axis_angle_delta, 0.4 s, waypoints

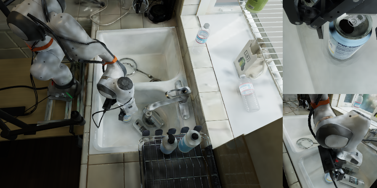R 354 -220 -105, -8 0 -100, -36 -93 3, 87. Camera 418 -627 931, 4 45 -89, 100 -9 0

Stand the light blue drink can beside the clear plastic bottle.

position: 0.5 -0.1 -1.0; rotation: 0.37 -0.93 -0.07 1.6; gripper: 8.5
